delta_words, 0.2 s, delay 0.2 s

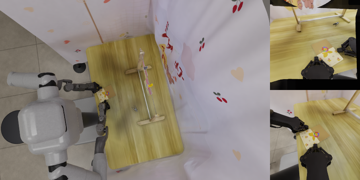R -235 1435 92, 3 54 84, 100 0 -4, 0. L -272 1435 198, 84 54 6, 7 0 -100, 0. Camera 1446, 0 99 12, 100 0 0

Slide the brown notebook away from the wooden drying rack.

R left 8 down 1 near 5 tipaway 0 open 1 L left 6 down 1 near 7 cw 1
